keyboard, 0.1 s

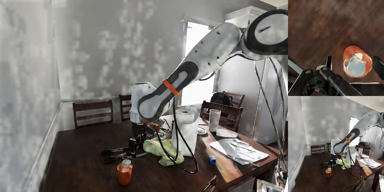R -19 411 622, -3 100 0, -43 -1 -90, 72. Camera 572, 1 20 98, 100 -3 0

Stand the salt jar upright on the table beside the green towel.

> a6 f2 s1
